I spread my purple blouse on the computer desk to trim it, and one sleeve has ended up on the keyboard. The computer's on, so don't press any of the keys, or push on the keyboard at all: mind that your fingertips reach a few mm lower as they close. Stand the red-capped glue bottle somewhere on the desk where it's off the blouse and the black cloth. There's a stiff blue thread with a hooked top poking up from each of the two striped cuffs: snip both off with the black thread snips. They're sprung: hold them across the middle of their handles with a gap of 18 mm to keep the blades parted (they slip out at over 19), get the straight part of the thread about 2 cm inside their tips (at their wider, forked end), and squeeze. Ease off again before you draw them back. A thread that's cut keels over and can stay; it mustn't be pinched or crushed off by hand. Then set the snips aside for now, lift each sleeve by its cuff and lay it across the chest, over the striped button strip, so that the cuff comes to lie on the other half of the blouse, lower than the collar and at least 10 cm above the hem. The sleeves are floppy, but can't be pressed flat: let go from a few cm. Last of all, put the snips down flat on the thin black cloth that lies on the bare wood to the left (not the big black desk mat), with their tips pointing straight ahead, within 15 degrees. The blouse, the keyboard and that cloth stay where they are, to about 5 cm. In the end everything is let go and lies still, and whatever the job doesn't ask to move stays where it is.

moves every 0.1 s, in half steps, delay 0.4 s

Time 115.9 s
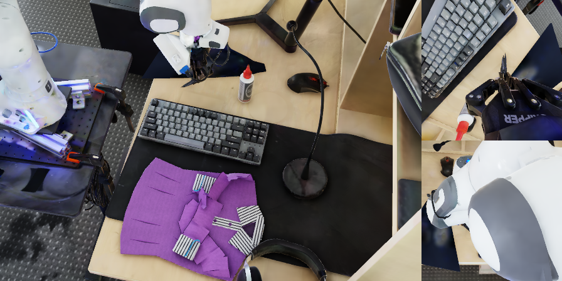C558 R495770471501600502449499586015e418618460

hold
R504500500
R504500500
R504500500
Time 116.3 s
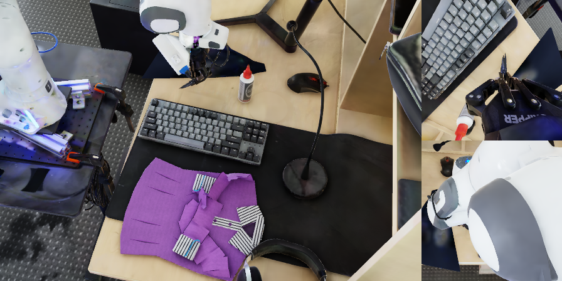C558 R494770470500600500448500585015e418618460

R504500500
hold
hold
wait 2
R501500512500474500500
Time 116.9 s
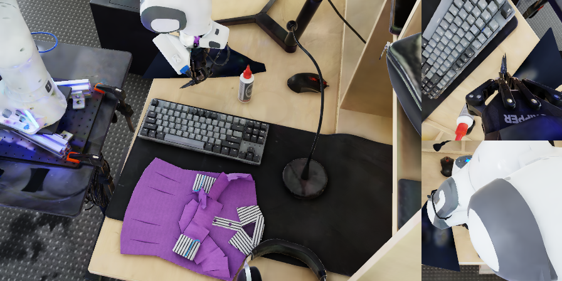C558 R495770470500600500448500585015e418618460

R499496524500448500500
R500494536500426500500
R499492542502416501500
R499490542502410501500
R501490538503408499500
R502490537503408499500
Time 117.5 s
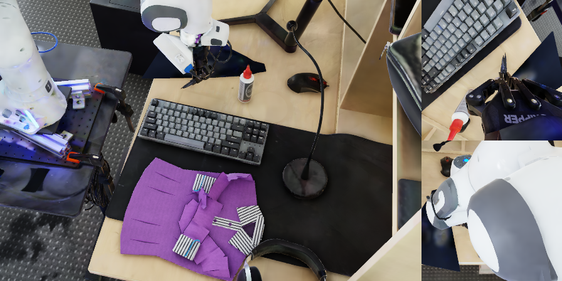C558 R495769472500600499433501575015e418618460

R500490536503408499500
R499492538502408501500
R499494538502408501500
R501494538502408501500
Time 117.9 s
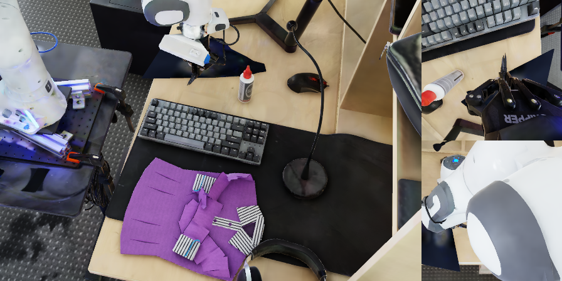C558 R495769478500600499408500538015e418618461

R502498537502408501500
R505500536504408502500
R505504536504408502500
R507506537504408502500
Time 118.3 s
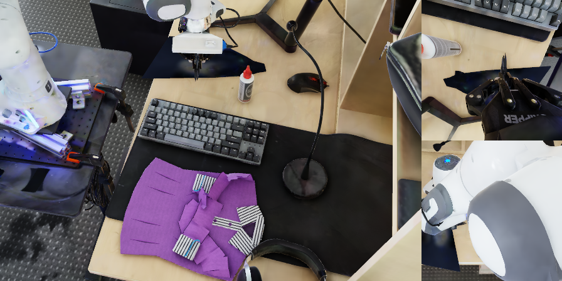C558 R495768483500600499400500500015e418618460

R506508538502406501500
R505510540502406501500
R505510540502408501500
R505516540504408502500
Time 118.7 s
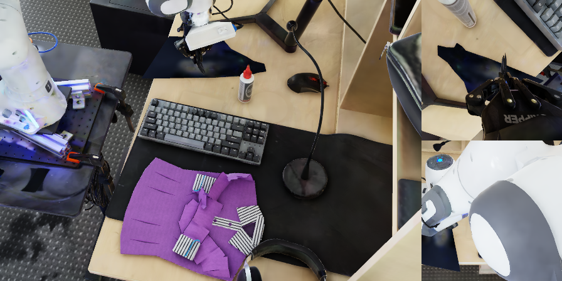C558 R495767488500600499413499451015e419619460

R507520541504408502500
R507540537504420502500
R506558534504432502500
R506566528504454502500
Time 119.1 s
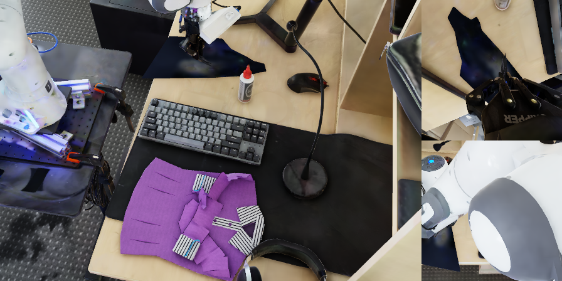C558 R495768494500600498444499417015e421620460

R508566524504470500500
R510550520507482499500
R511530519508490497500
R512514517508492497500
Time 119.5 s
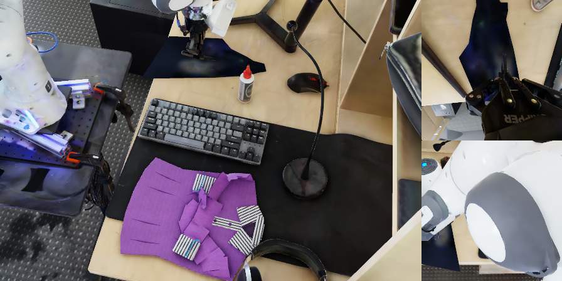C558 R495773496499600497476497403015e425622461

R510506516506494496500
R508502515506494496500
R506504514506496496500
R505504513506496496500
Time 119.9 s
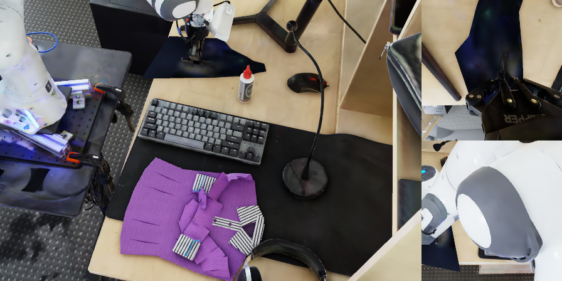C558 R495779497498600497481497402015e429626462

R501506507
R498504504
R497504501
hold
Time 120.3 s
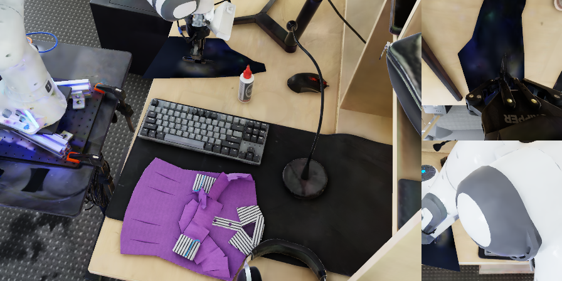C558 R496778498499600498482498402015e430626462

R496498500
R496498498
R496498498
R496498498
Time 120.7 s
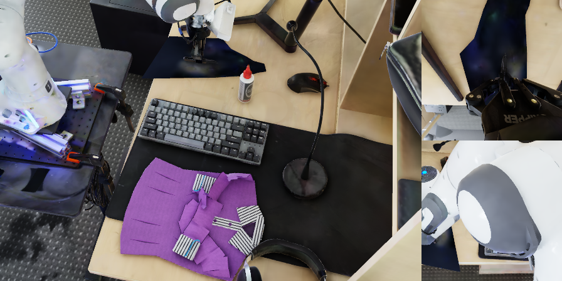C558 R496779499500600500484500401015e431627461

R496498498
R498496499
R498496499
R498496499
R498496499
R498496499500502500521
R500496500500502500521
R500496500500502500519
R500496500500502500511
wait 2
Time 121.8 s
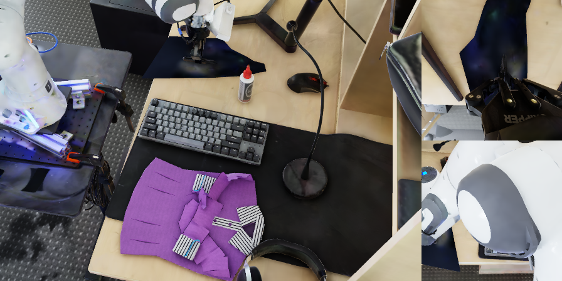C558 R496779499500600500484500401026e431627461

R496474498
R496450498
R488414497
R481386493
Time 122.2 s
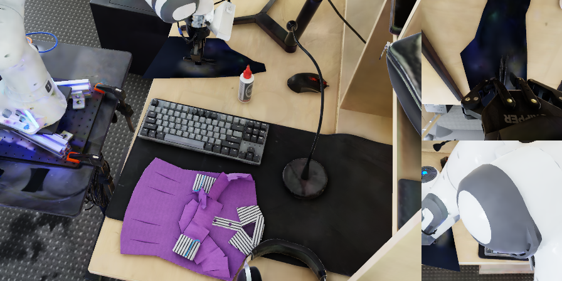C558 R496779499500600500484500401036e430626461

R476380490
R472384489
R476422490498496504500
R479458492498496504500
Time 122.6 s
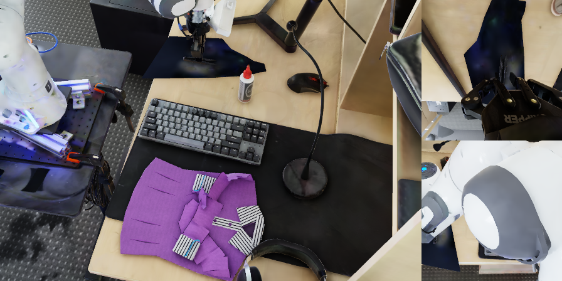C558 R497771500501600501482501402036e425622460

R485486495499496506500
R488502497499496506500
R494504499501496507500
R496504500500496504500
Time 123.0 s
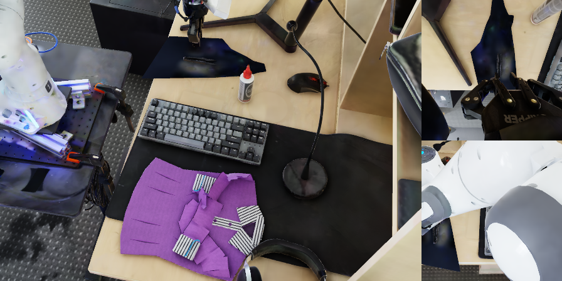C558 R495756499502600500482500402036e415616457

hold
hold
R503500504
R505500504
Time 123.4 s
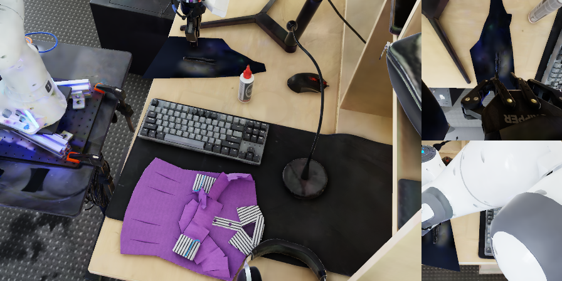C558 R493756498501600500483500402036e413615457

R505500503
R505500503
R505500503
R504502502
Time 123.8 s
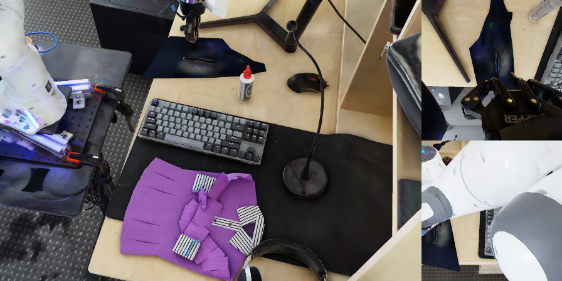C558 R492756498500600500484500401036e413615457

R504502502
R502504501
hold
hold
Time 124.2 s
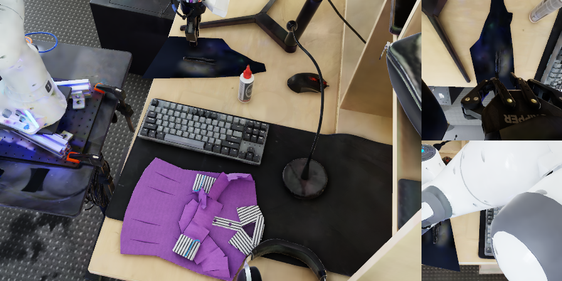C558 R493756498500600500484500401036e413615457

hold
hold
hold
hold
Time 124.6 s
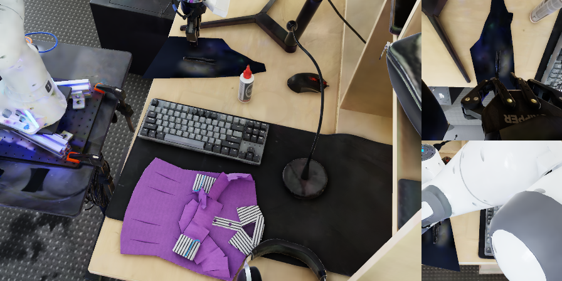C558 R493756498500600500483500401036e413615457

hold
hold
hold
hold
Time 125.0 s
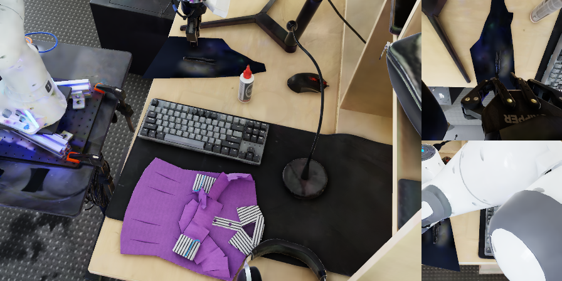C558 R493757498500600500483500401036e413616457

hold
hold
hold
hold
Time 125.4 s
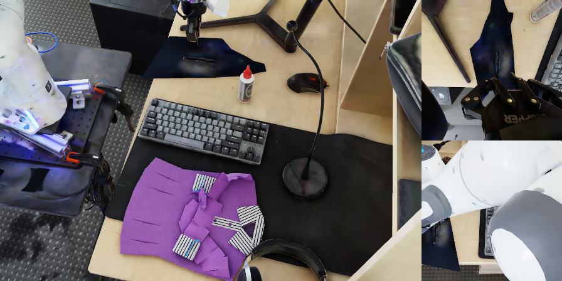C558 R493757498500600500483500401036e413616457

hold
hold
hold
hold
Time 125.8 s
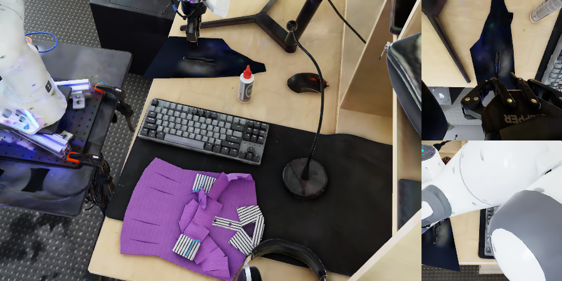C558 R493757498500600500483500401036e413616457

done
